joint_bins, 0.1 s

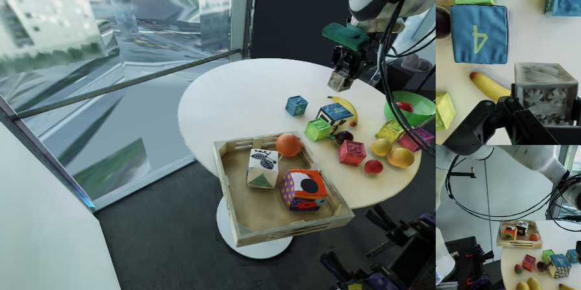R joints -16 34 -10 -92 5 125 76, 632 -289 147, -1 -2 -100, 97 -23 0, 50. Camera 323 445 518, 57 -39 -72, -56 -83 0

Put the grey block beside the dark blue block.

129 134 130 136 128 125 132 30
